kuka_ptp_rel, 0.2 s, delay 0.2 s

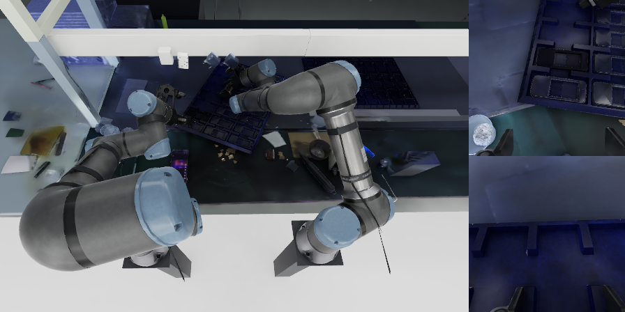R joints -65 -142 -83 -6 119 -30, 761 50 16, 30 67 -68, 91 -41 -1, 77. L joints -75 -74 -142 -26 76 27, 444 219 142, 49 -13 -86, -26 -97 0, 88. Camera -199 10 920, 52 -2 -85, -2 -100 1

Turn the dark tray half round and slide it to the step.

R: PTP_REL {A1 0.91, A2 0.54, A3 -1.50, A4 2.24, A5 -6.30, A6 5.96}
R: GRIP(55.2)
